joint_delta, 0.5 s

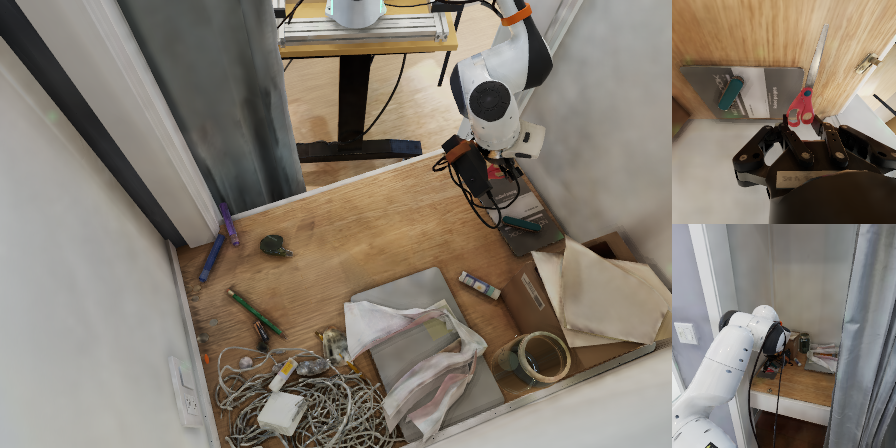R joints 2 44 20 -94 17 133 -104, 607 308 76, -18 41 -89, -94 -35 2, 47. Camera 1199 -128 993, -45 2 -89, 6 100 0

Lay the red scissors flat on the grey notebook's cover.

R563581479603494519564460
